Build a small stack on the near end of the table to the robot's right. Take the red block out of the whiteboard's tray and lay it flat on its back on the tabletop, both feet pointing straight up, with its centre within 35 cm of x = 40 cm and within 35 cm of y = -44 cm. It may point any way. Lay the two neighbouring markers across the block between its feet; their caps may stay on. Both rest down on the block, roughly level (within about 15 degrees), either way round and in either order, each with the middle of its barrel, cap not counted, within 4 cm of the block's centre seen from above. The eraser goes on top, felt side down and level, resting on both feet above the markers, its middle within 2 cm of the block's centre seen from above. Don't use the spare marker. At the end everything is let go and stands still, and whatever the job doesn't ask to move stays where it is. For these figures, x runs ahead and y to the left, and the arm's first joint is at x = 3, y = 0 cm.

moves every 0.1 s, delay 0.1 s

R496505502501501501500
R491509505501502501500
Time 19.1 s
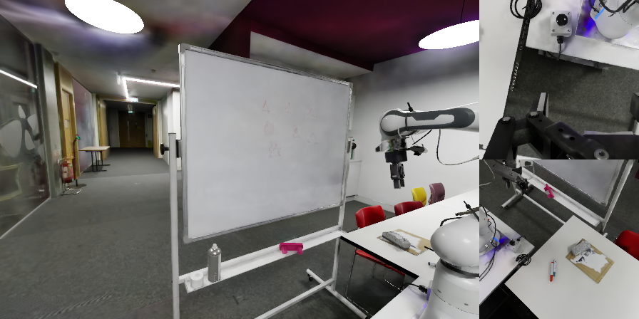C508 R677558453510597479425493435088e692500352

R482519510503504503500
R473527514504507505500
R467532516505508506500
R464534517505509506500
R463534517505509506494
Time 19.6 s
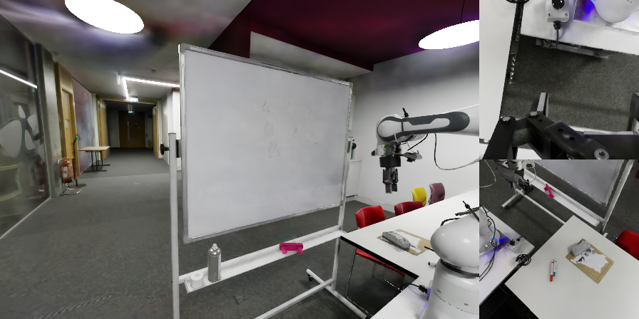C508 R671565458505598482422493438088e692500353

R463534516505510506494
R463533516505510506494
R464533516505510506500
R464533516505509506500
R464533516505509506500
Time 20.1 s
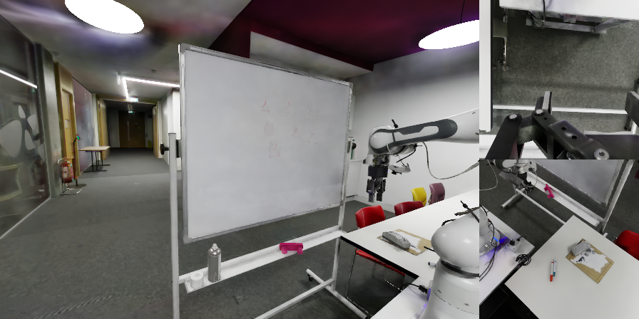C508 R660577464497599488417491445081e691498356

R463533516505509506500
R463533517505510506500
R464533517505510506495
R464533517505510506495
R465533516505509506495
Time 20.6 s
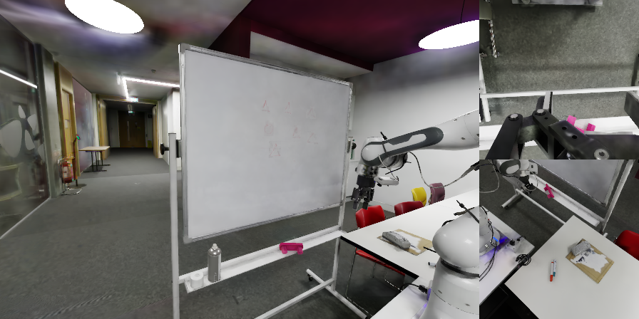C508 R646591471488599497412488453077e688496362

R464533516504509505500
R465534516504509505500
R464534517504510506500
R465534518504510506500
R465534518505509506500
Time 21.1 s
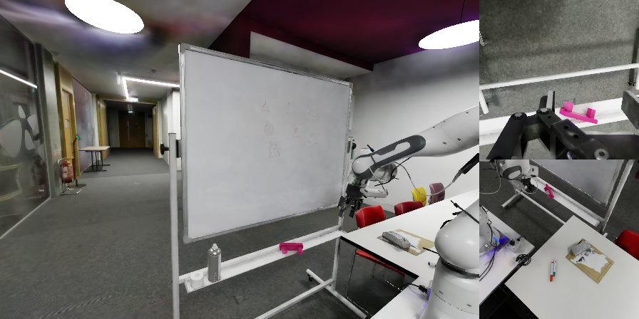C508 R634603477481598505409484461074e684493371

R465534518505509505496
R465535518505509504500
R465535518505509503500
R465535518505509503500
R466536519506510503500
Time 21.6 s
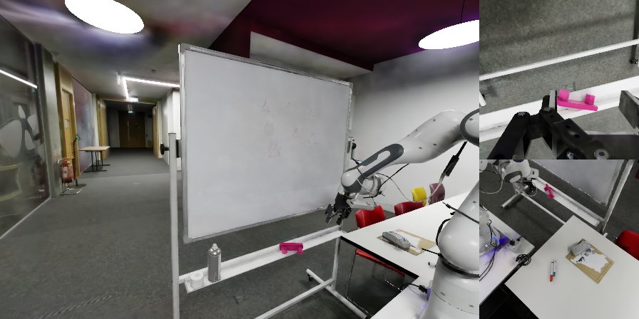C508 R622615484476596514407481469070e676492384

R466536519507510502500
R466536520507509501500
R465536521507509500500
R465535523508509500500
R464536525508509500500
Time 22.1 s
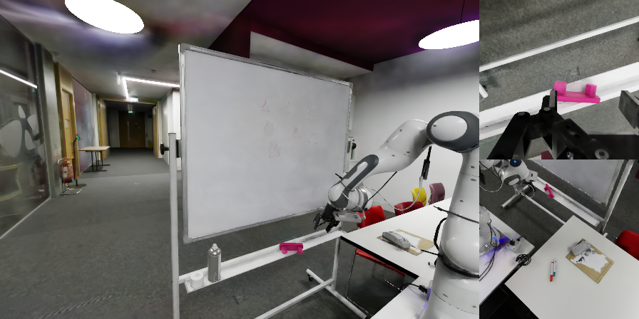C508 R612627489476594524405482476070e664493397

R464537525509509499500
R464537525509509498500
R464537526510509498496
R464537527510510497495
R466537528511510496500
